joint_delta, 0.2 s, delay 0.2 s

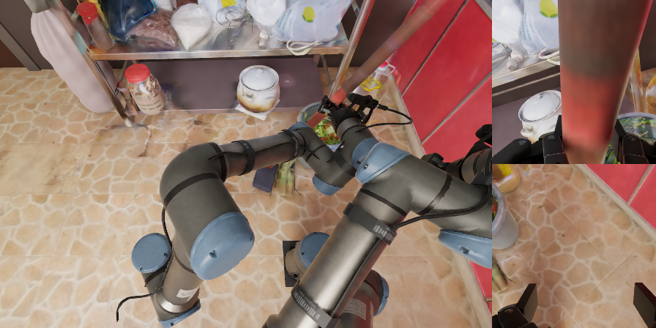R joints -127 -44 -109 -91 90 4, 115 -506 607, 34 -28 -90, -66 -75 -2, 87. L joints -148 -115 -90 -12 145 -14, 446 -317 533, 94 4 -35, -8 -95 -30, 42. Camera -154 -40 1165, 50 1 -87, 0 -100 -1

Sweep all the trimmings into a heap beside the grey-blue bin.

R500500500500500500501 L531558463495463505460
